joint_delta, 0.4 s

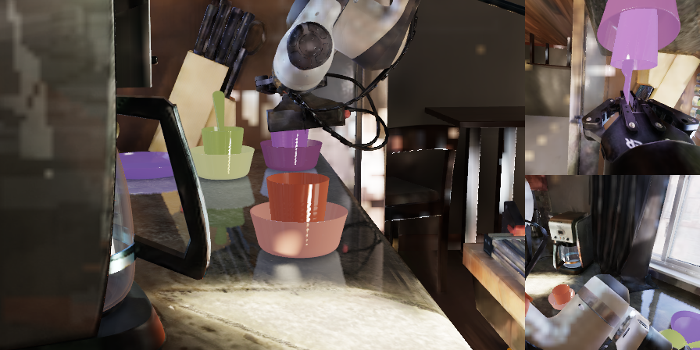R joints -27 10 -11 -134 -115 127 143, 399 -500 148, 4 -96 -28, 100 6 -7, 17. Camera 479 1007 271, -2 -98 -19, -100 2 0

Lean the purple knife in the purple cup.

R502534501512491488528483
